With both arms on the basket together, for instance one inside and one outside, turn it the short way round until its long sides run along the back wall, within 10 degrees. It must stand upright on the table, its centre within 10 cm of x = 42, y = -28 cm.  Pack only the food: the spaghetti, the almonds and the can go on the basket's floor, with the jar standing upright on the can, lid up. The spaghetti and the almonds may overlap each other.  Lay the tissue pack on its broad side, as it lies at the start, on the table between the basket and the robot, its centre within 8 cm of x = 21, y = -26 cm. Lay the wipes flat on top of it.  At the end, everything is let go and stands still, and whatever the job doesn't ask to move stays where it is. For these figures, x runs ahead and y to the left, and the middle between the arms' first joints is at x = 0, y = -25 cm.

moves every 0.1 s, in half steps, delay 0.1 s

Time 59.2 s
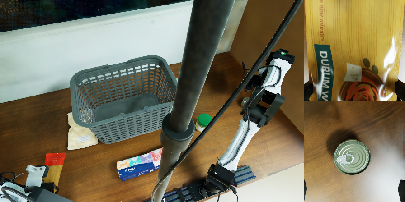C553 R630690406509598517598494481104 L394707293509595531599488508072

L439348560532508540490
L433376554532504542490
L451366555533506538490
L459332563537510540490
L453340563536510541490
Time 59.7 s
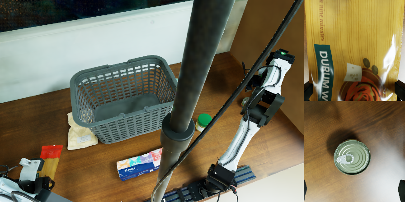C553 R630690406509598517598494481104 L393693298507593537599490504072

L452370553534506541490
L466360553533508538490
L476326564536512541490
L470334562538510542490
L467366549535506539490
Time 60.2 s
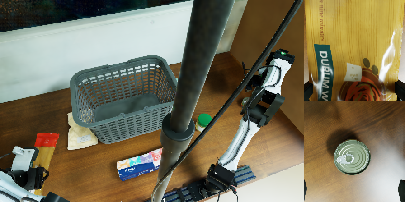C553 R630690406509598517598494481104 L390677305501589546600500498072

L486358550533510537490
L496324563538516542490
L489332561537512544490
L504328566540516543490
L507364548532510534490
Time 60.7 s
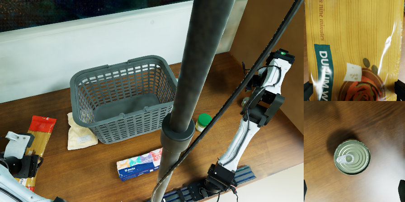C553 R630690406509598517598494481104 L391664312499585552599507491072

L518340559536516541490
L510362546533510537490
L535348560534516541490
L557342570534520543490
L546356557533516538490
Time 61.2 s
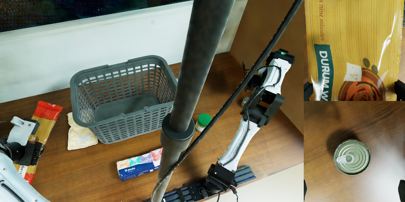C553 R630690406509598517598494481104 L398652322498582557596517479072

L541366547534512535490
L540378541530508534490
L554370551531514538490
L540374543534510535490
L534380541532508532490
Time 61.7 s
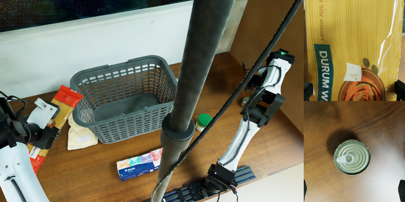C553 R630690406509598517598494481104 L411644332499581559590527465072

L538386548530508532490
L546382557530512532490
L535386543532508528490
L532386542534506526490
L537388544532506528490
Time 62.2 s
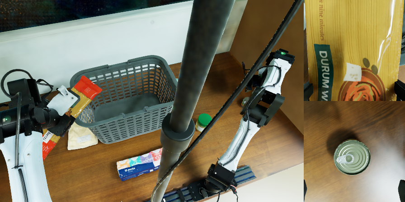C553 R630690406509598517598494481104 L421640340498582557582534454072

L549384554534510528490
L534388543535506523490
L529390544536506521490
L537390546533508522490
L547390555535510523490
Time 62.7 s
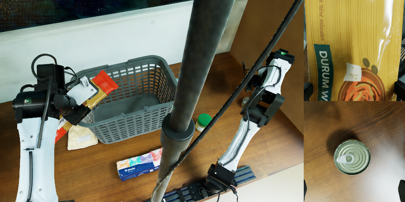C553 R630690406509598517598494481104 L433637350496583555571541443072

L537394546537508517490
L534400543537506517490
L537402546537506517490
L545402554536510519490
L535404545536508512490
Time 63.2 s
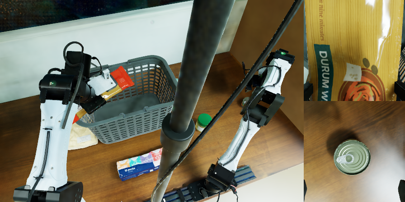C553 R630690406509598517598494481104 L446637360496584554559545433072

L533412545536506512490
L537416546538508513490
L543420552537512515490
L535418545537510510490
L530424548537510509490
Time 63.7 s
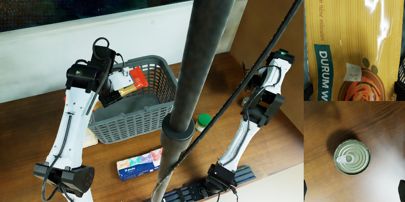C553 R630690406509598517598494481104 L457642369496585552548547426072

L527430551538510507490
L534436557536512506490
L526434547534510506490
L518446547529510502490
L510450551529510500490
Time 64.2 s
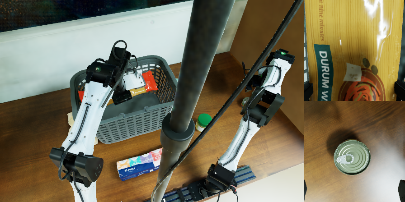C553 R630690406509598517598494481104 L464651375496587548539546420072

L511460555526512497490
L510456546526510495490
L502470544519510493490
L494478544517510490490
L486492550514508487490
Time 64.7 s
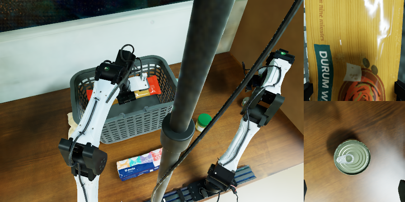C553 R630690406509598517598494481104 L467661381501590544534541415072

L485480546517506490490
L487484544516506488490
L493486548515508485490
L491494552514510481490
L490484549517508484490
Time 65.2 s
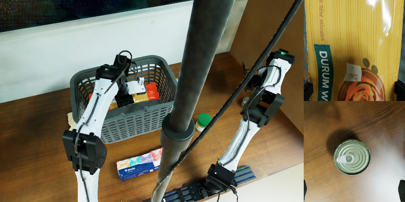C553 R630690406509598517598494481104 L465676385507594533533529410072

L492484550517508484490
L494486548516508482490
L497490553516508482490
L495500553516508482490
L497506555518508482490
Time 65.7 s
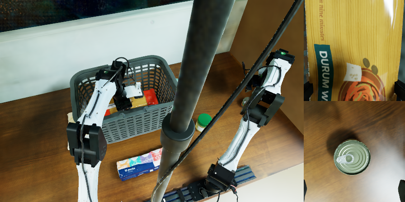C553 R630690406509598517598494481104 L464691388515596523532517407072

L498480549521506483490
L499478546523506486490
L501476548525506486490
L501464548526504489490
L498468543524504490490
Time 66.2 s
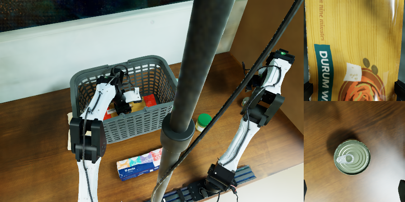C553 R630690406509598517598494481104 L463703389521596518531511406072

L498466545526502491490
L497458547527502491490
L498458545527502493490
L497454547529502494490
L499452548529502494490
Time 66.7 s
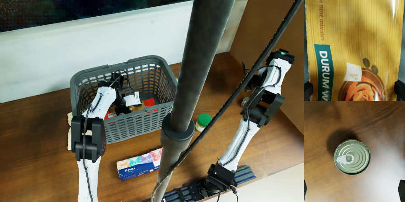C553 R630690406509598517598494481104 L463710388522596517531510405072

L499444548527500493490
L497442547529500494490
L497448547528500496490
L494452544526500497490
L492450543525500501490
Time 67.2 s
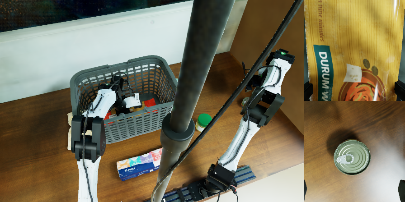C553 R630690406509598517598494481104 L464712389526595518531510405072

L492446541525500501490
L492446541525500501490
L492446541525500501490
L492446541524500503490
L492446541524500503490
L492446543525500501490
L490446541524500503490
L493450533520500502490
L497454518513500499490
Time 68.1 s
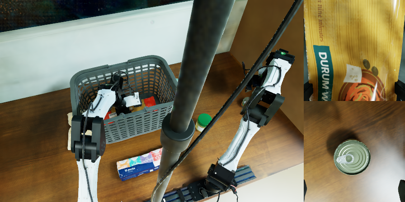C553 R630690406509598517598494481104 L463712392524594523531515406072

L499454516513500498490
L499454516511500497490
L499456516511500497490
L502460513509500496490
L504470507507500498490
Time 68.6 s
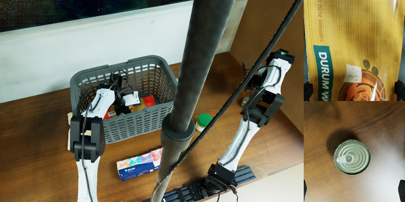C553 R630690406509598517598494481104 L463709394524593527531519407072

L505484504
L506498500
L505506497
L505506497
L505506497
L505506497
L505506497
L502506499
L502506499
L502506499
L502506499
L502516499
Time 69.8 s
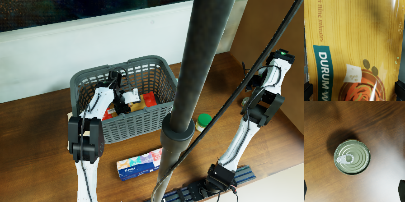C553 R630690406509598517598494481104 L463706395525592529531521407072

L502524499
L501532498
L501532496
L501542488494500500490
L500548485492500500490
L501554484492500500490
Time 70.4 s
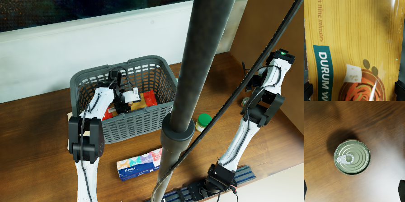C553 R630690406509598517598494481104 L463706397525591532531524408072

L499556481491500502490
L499552481489500501490
L499546481489500501490
L498542485491500502490
L498542485491500502490
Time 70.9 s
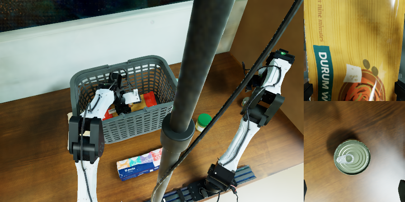C553 R630690406509598517598494481104 L463708396526591532531524408072

L498542485491500502490
L499542483491500502490
L498538485491500502490
L499528489494500500490
L499518496
L499518496
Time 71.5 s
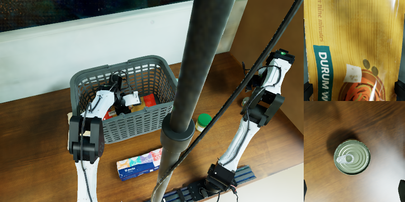C553 R630690406509598517598494481104 L463711395526592530531522407072

L499516496
L499514496
L499514496
L499514496
L499512496
L499512496
L499510496
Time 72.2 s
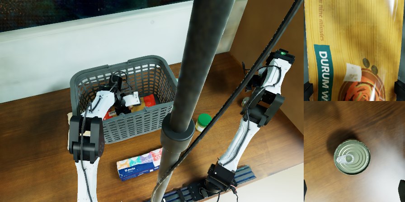C553 R630690406509598517598494481104 L463711395525592530531522407072

L499508496
L501508496
L499508498
L499506498
L501506498
L501506498
L501506498
L501506498
L501506498
L501506498
L501506498
L501504498
L501504498
L501504498
L501504498
L501504498
L501504498498500501524
L501504498498500501524
L498500501499500502514
L496504499
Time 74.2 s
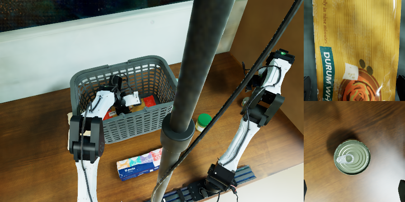C553 R630690406509598517598494481104 L464711395527592530531521407094

L496504499
L496504499
L496502499
L494504500
L494504500
L496502501
L496502499
L496502499
L496502499
L496502499
L496502499
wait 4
L490456491500496500500
L482410482
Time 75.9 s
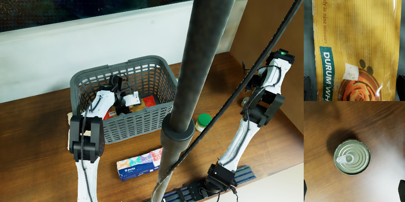C553 R630690406509598517598494481104 L463712394526592528531520407094

L473368480503484488500
L467320499517474478500
L475326514526476476500
L492344529531484478500
L498330520530480473500
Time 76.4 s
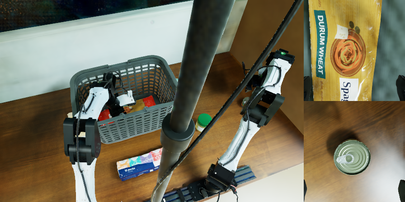C553 R630690406509598517598494481104 L456703387523595522541511409094

L504352514526484474500
L493316509528474468500
L496330513531480471500
L501350517532486476500
L496334507529480473500
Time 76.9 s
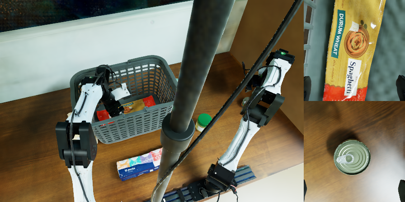C553 R630690406509598517598494481104 L453692386525593525552509415094

L500350506526484474500
L486318504530476469500
L493338504530482473500
L502356507531488478500
L491338495530484473500
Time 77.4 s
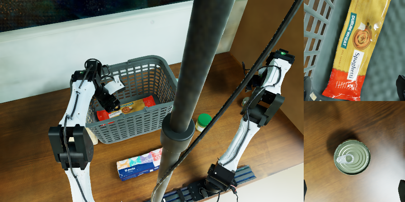C553 R630690406509598517598494481104 L450681385528591529563506422094

L495352495528486475500
L478322490532478470500
L488342490530484473500
L473324484534478468500
L484350485531484471500
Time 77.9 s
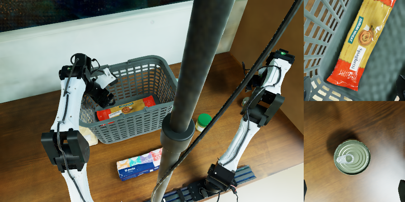C553 R630690406509598517598494481104 L444670384531589534572501431094

L470332475532476468500
L485350479530484473500
L469342470532478470500
L480360476530484475500
L454352466531476471500
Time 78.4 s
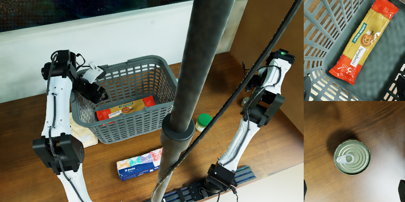C553 R630690406509598517598494481104 L439660381539583539580491440094

L457364469531478480500
L438368463529472479500
L423370457527468479500
L438378463528474483500
L445382466528476489500
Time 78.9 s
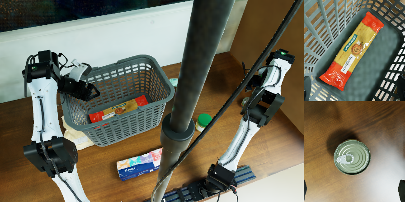C553 R630690406509598517598494481104 L429654378545577545585478453094

L441390465527476487500
L429394459524472480500
L424398460524472482500
L413414461520470483500
L412428466518470482500
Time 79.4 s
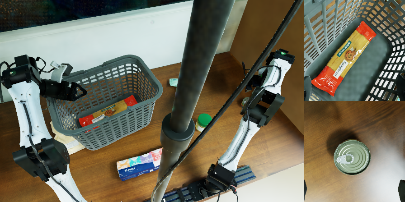C553 R630690406509598517598494481104 L416651374547572551588467466094

L424438474516474482500
L440456485513478475500
L448480493509480469500
L445496495504480470500
L433524495496476470500
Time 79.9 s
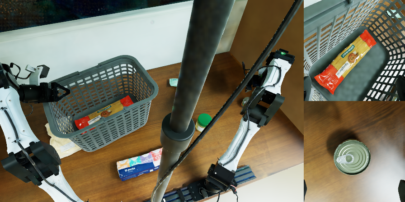C553 R630690406509598517598494481104 L405647372550563559586454476094

L416552497487472471500
L411570498482472476500
L408598503474470476500
L407628505463470475500
L416626501461472483500
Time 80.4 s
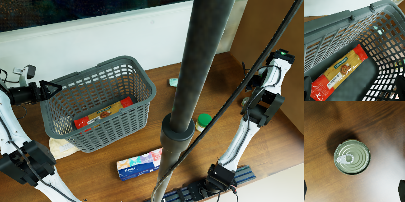C553 R630690406509598517598494481104 L399645373556549567578442477093

L429628494458476488500
L438628493454478493500
L433648495449476490500
L433648495448478491500
L436646492450478494500
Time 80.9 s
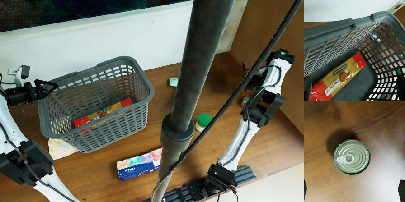C553 R630690406509598517598494481104 L397644374558544569575438477093

L438638491451480496500
L438640491451480498500
L439640489451480498500
L439640489450480500500
L439640489450480500500
L439642489450480500500
L438642491450480500500
L438644491448480500500
L438644491448480500500
L439640489450480500500
L439640489450480500500
L500500500500500500500
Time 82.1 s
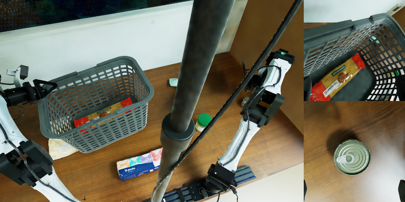C553 R630690406509598517598494481104 L397644374558543569574437477093

hold
L491522502494498500500
L483530501489494503500
L484530499489494503500
L484530499489494503500
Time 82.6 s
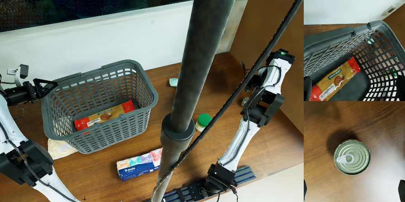C553 R630690406509598517598494481104 L398642375560539569572435475093

R472488496502498501494 L483514493492494506492
R444476492504494501494 L483498487495492509492
R422458488508492502488 L485482481497490512495
R435444500513492499488 L487476482499492510500
R433436502515492500490 L487466473500488515500
R428446498514494502500 L487454467501486519500
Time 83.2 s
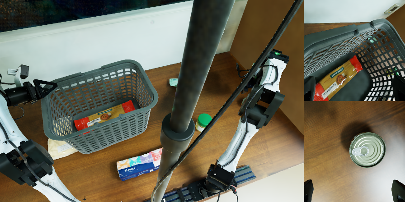C553 R620687404508598518599495485086 L398643374559542569574437476085

R412452494512492503500 L488444461502484521500
R429458501512494503500 L491442464505486518500
R430454499513494504500 L494440463506486516500
R426454496513494504500 L496440463508486517500
R411452491513492506500 L496440463507484519500
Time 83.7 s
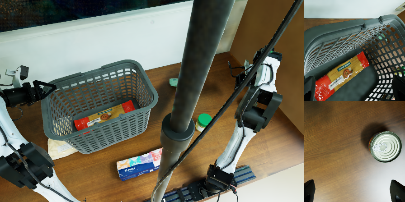C553 R607682402505597522599497490085 L396644371551551569580442485085

R430454499513494504500 L497440466508486517500
R430454499513494506500 L499440466508486517500
R427458494511494505500 L502438470510486517500
R411456491511492505500 L506438466510486517500
R429460494511494505500 L508436471511490513500
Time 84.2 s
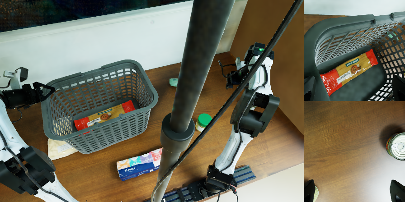C553 R593675401502596527600498496085 L394644368540559570586449494085

R431458493513494506500 L510434472513490514500
R428460490511494505500 L514432473512490516500
R412458489510492507500 L517426470513490518500
R429462492511494505500 L520420474516494515500
R431462487510496507500 L522420475516494515500
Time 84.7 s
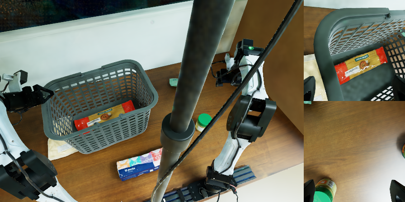C553 R579668401499595533600500503085 L392646365531566569589454504085

R427464485509494507500 L522426475516494517500
R413460485509492507500 L522428473515492519500
R432468485507494506500 L525424478516496515500
R434466483507496506500 L525424478516496515500
R430466482509496507500 L525428478516494517500
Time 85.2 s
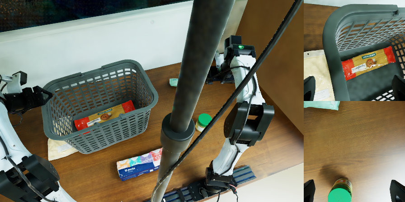C553 R567663399496593537600501508085 L391646362522570567591461511085

R414460480509492505500 L526428474513492518500
R437466482507496504500 L527424479516496515500
R440464483507498504500 L523424477516494515500
R436462484509498505500 L521430477516494517500
R421450484512494503500 L524432476513492518500
